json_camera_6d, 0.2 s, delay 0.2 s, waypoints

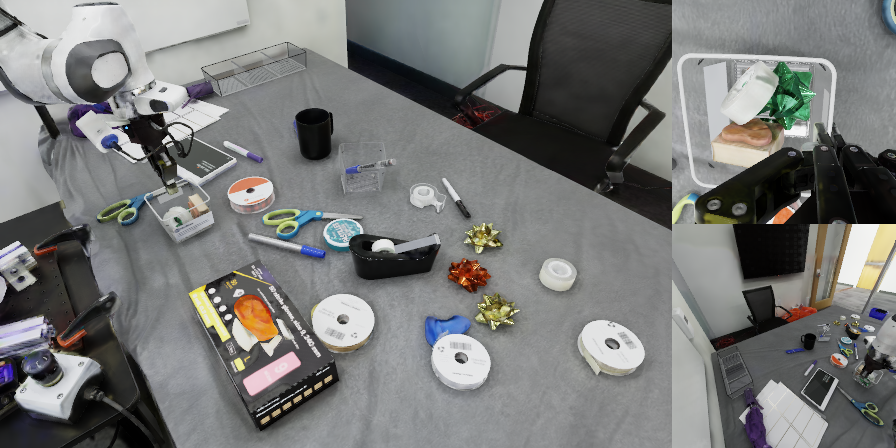R -339 -76 901, 11 79 61, -62 -43 66, 3. Camera 608, -5 -74 -67
{"arm": {"position": [-0.339, -0.076, 0.901], "rotation": [-0.780, 0.446, -0.440, -0.617, -0.427, 0.661], "gripper": 0.003}}

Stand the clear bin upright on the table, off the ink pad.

{"arm": {"position": [-0.332, -0.076, 0.908], "rotation": [-0.786, 0.447, -0.428, -0.608, -0.429, 0.668], "gripper": 0.000}}
